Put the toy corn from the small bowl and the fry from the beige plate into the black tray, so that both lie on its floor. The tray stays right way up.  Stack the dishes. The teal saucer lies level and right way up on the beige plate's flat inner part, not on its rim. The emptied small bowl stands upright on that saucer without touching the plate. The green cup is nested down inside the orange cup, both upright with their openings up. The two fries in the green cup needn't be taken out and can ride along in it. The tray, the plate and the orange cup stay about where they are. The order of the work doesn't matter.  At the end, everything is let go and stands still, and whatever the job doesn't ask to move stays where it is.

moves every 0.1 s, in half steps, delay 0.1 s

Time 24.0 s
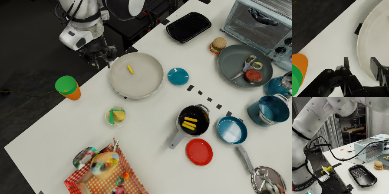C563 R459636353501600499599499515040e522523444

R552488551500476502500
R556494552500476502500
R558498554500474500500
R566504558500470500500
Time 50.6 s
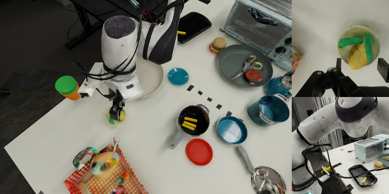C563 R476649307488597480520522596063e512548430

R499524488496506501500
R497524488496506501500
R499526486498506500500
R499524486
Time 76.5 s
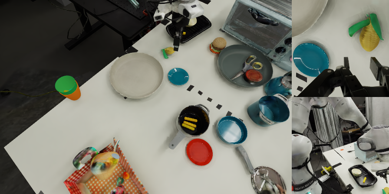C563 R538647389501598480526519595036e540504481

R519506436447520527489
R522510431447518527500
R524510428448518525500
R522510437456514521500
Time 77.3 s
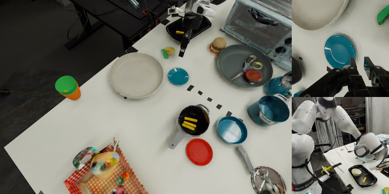C563 R542648376479583448530556577020e561524490

R517494459477506508500
R517502469483504504500
R517508477486502503500
R516512482488502501500
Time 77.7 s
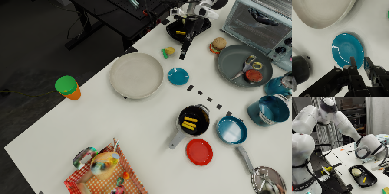C563 R543649373476579444529561574020e565530493

R517508484490502500500
R517506486489502498500
R518504487491502498500
R518502487491502498500
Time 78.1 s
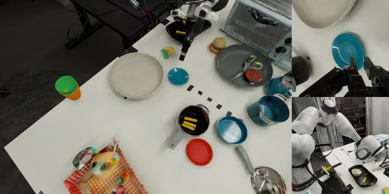C563 R542649373475579443529562573020e566532493

R516502488491500498500
R516502488491500498500
R514502490492500500500e509518502
R508504492e507516504
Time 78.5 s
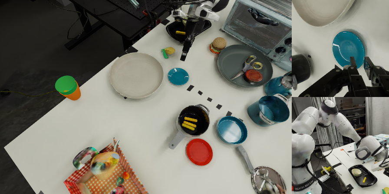C563 R544650372476578442529563572020e566532493

R502502493
hold
hold
hold
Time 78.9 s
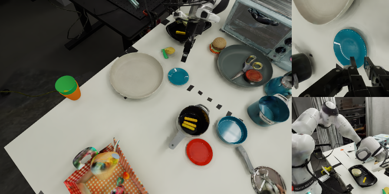C563 R544650371475576440529565570020e567534493

R501496504
R501496504
R501496504
R501496504
R501496504
R501496504
R501496504
R500496502
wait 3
R497500505
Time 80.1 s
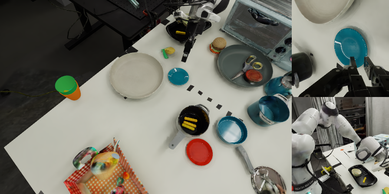C563 R545650371476576440529565570020e567534493

R497502505
R499502504
hold
hold
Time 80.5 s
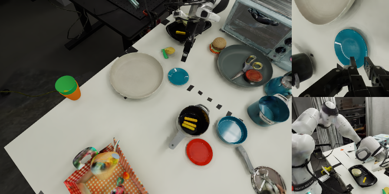C563 R544649371476576440529565570020e567534493

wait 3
R500518498
R501534496
R501546496
R500550490
R500544482
R499538478
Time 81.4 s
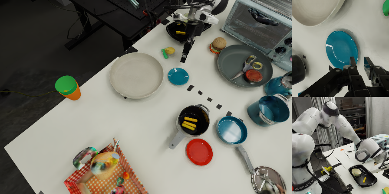C563 R545655374476578442530563572020e567535491

R498530476
R496526476494500501500
R496522476495500503500
R496520476495500503500
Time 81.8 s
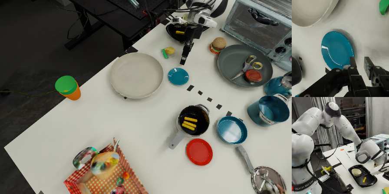C563 R545658373476578443531562572020e566536488

R496520476495498503500e504530476
R494522475495498503500e502528473
R491522473
R490520469495498503500
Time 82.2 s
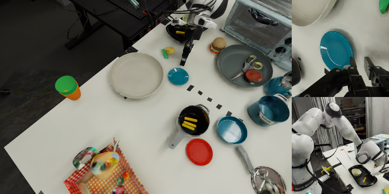C563 R545659373476578442531562572020e567537487

R490516467495498503500
R489516466495498503500
R489514466495498505500
R489514466495496505500
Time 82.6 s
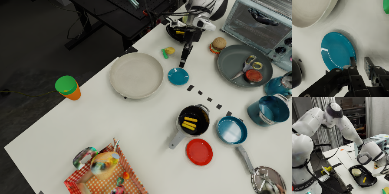C563 R544660371476578442532562571020e566537484

R490514467495496505500e500524473
R488512468497496505500
R491512471497496505500
R494512475497496505500
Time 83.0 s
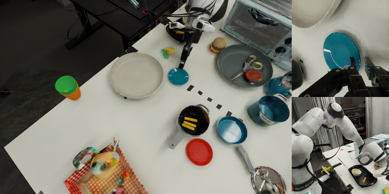C563 R543660369476578442532563571020e566538482

R497514478497496505500
R498514482497496505500
R496514483497496505500
R496514483497496505500
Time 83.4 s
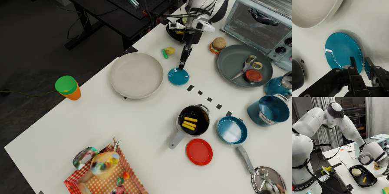C563 R543660368476578442532563571020e565538481

R494514485497496505500
R495510487497496505500
R498506492
R500506498
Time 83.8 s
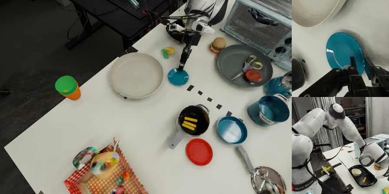C563 R542661366476576440530565570020e565540480

R500506502
R501506504
R501506504
R501506504502500500480
R501506504502500500480
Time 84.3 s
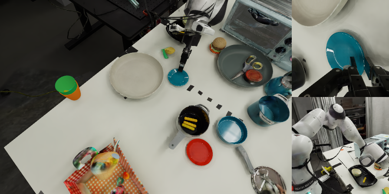C563 R542661366476576440529565570017e566540480

R501506504502500500483
R500500500502502500493
R500500500502502500493
R500500500502502500493
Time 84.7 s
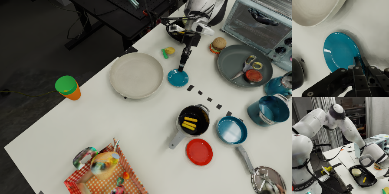C563 R542662366476576440529565570007e566541480

hold
hold
R501500506
R501502506
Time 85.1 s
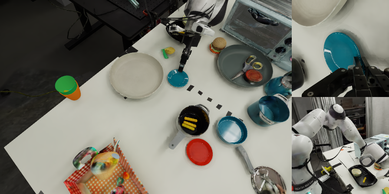C563 R542661365475577441529564571007e566541480

R501482506e499486513
R501462506e499474523
R499418506
R498378509
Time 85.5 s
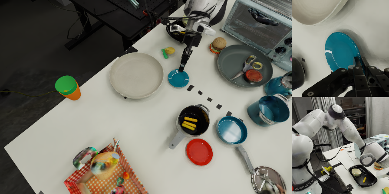C563 R543660365475577441529564571006e566540483

R495348512
R493336520
R459384525504506493495
R427434528506512492495
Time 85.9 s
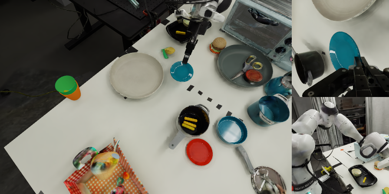C563 R543640363474575439528566570005e567534493

R399478525508516492495e463438476
R411494516507514494495e470454468
R414496509507512494495
R417494506504514493495
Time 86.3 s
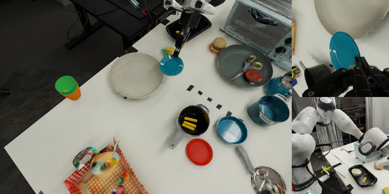C563 R531635365470576443534564568005e564528494

R409492506506514490495
R425490506506512490495
R425496506506512490495e459454452
R425504506505514488495
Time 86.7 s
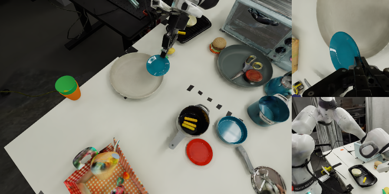C563 R516636365465578448541563566005e562527488

R417510506506514490495
R432510506504512491495
R439528505504512491495
R448544505503512489495
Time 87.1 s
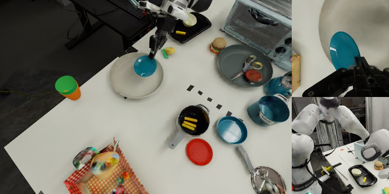C563 R504638365461579453548561563005e560526481

R451554502503512489495
R464554495500510492495
R476546485497508495495e478514444
R487538482495504497495
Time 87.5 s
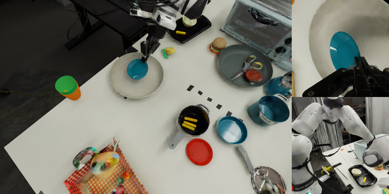C563 R498647368461583459554556562005e557527474

R496522483494502499495
R496518484492500500495
R497514486492500500495
R497516486492500500495
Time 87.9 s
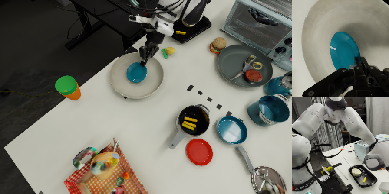C563 R497653367462583461556555562005e557530470

R494508485492498502495
R494508485492498502495
R495512489
R496514491
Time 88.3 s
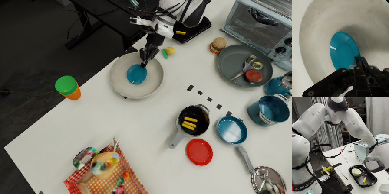C563 R497655367461583459556556561005e556532468

R496516493
R497518495
R497518497
R498516499
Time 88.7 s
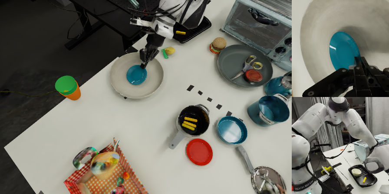C563 R497655366460582458556558560005e556532467

R498516499
R498516500
R498516500
R498516500
R498514500
R498514500
R498514500501498498515
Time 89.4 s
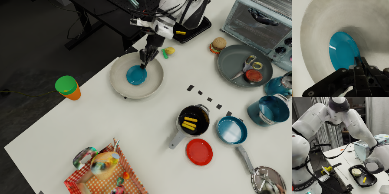C563 R497655366460581457556558559005e556532467

R498514500501498498515
R498514500501498498514
R495504495500498498505
R496494491
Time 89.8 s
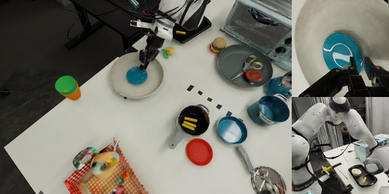C563 R497658367461583459556556560020e555533465

R498488490
R501488494
R504490501
R505494505
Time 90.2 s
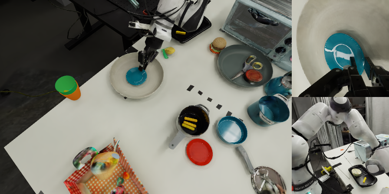C563 R496658365461582458556557560020e554533464

R505496505
R501496506
R503488514
R507480521
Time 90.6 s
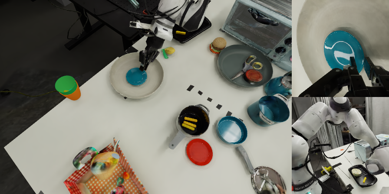C563 R497657365462582457556557560020e554532464

R509464518
R508450517
R522432532507502496515
R535418551514502490515
